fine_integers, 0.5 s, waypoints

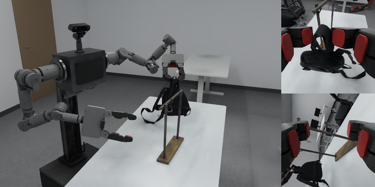R 638 -120 266, 81 56 -17, 6 -37 -93, 106. L 553 482 393, 44 -74 -51, -87 -49 -4, 15. Base. Camera 1454 -1117 953, -57 75 -34, 80 60 0
63800,-11977,26551,-17502,5716,-9465,10600,55313,48178,39342,20447,-12243,12006,1535,0,0,0

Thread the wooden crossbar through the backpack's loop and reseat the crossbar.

63794,-11956,26540,-17501,5701,-9469,10600,55313,48179,39341,20456,-12244,12008,651,-1282,-2005,-79
